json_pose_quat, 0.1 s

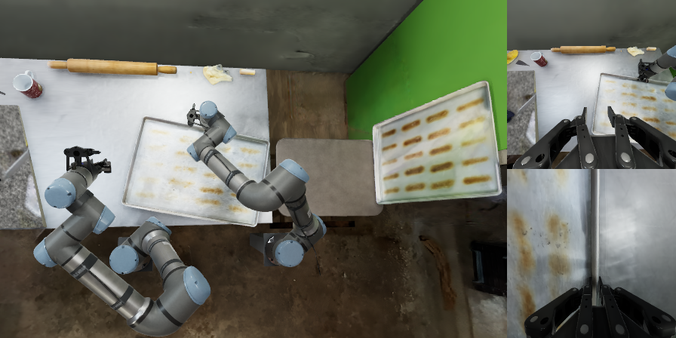R 617 8 18, 0 0 -100, 98 -19 0, 14. L 372 404 418, 45 -2 -89, 0 -100 2, 46. Camera 158 5 1632, 15 -14 -98, -2 -99 14
{"right": {"position": [0.617, 0.008, 0.018], "rotation": [0.000, 0.770, 0.638, 0.001], "gripper": 0.014}, "left": {"position": [0.372, 0.404, 0.418], "rotation": [0.011, 0.972, 0.005, 0.234], "gripper": 0.046}}

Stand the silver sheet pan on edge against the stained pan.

{"right": {"position": [0.623, -0.034, 0.078], "rotation": [0.043, 0.802, 0.596, 0.018], "gripper": 0.000}}
